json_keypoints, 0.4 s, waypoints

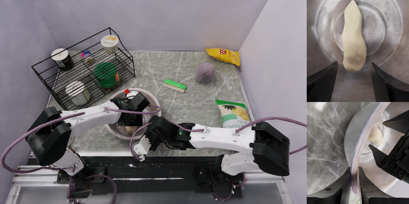R 169 12 101, 24 61 -76, 59 53 61, 15. L 231 96 68, 43 3 -90, 2 -100 -3, 59. Camera -123 8 861, 51 -2 -86, -1 -100 2
{"right": {"points": [140.2, -61.1, 192.3, 158.4, 2.4, 90.7, 178.7, 20.9, 111.7]}, "left": {"points": [179.3, 91.6, 175.8, 231.7, 56.1, 66.4, 230.5, 135.3, 68.8]}}

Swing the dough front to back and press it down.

{"right": {"points": [140.1, -61.0, 192.3, 160.5, 4.7, 93.1, 176.3, 19.0, 109.4]}, "left": {"points": [179.8, 95.2, 189.2, 230.2, 56.6, 80.0, 230.4, 135.4, 80.7]}}
